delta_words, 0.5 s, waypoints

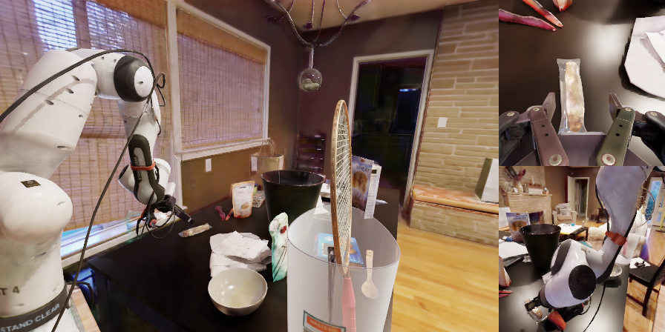R -256 450 1000, 56 71 42, 58 2 -81, 66. Camera 531, 0 20 98, 100 -2 0

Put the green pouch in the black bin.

R left 16 down 37 away 3 tipnear 1 ccw 4 open 1
